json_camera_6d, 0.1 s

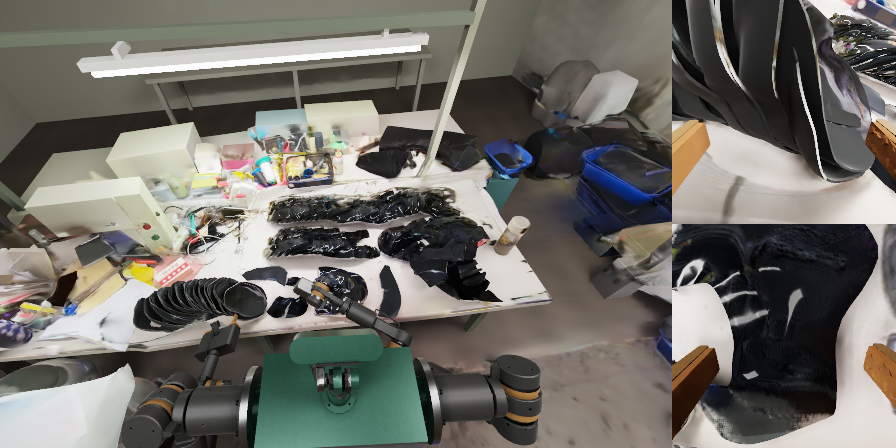R -126 313 1271, -32 40 86, 87 49 10, 67. L -427 377 1167, -4 -49 87, 92 -35 -15, 72. Camera 1213, -2 -65 -76
{"right": {"position": [-0.126, 0.313, 1.271], "rotation": [0.381, -0.776, 0.503, 0.867, 0.489, 0.097], "gripper": 0.067}, "left": {"position": [-0.427, 0.377, 1.167], "rotation": [-0.385, -0.799, -0.463, 0.922, -0.354, -0.155], "gripper": 0.072}}

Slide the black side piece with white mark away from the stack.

{"right": {"position": [-0.124, 0.310, 1.265], "rotation": [0.384, -0.775, 0.503, 0.866, 0.491, 0.096], "gripper": 0.066}, "left": {"position": [-0.428, 0.377, 1.167], "rotation": [-0.385, -0.799, -0.462, 0.922, -0.355, -0.155], "gripper": 0.072}}
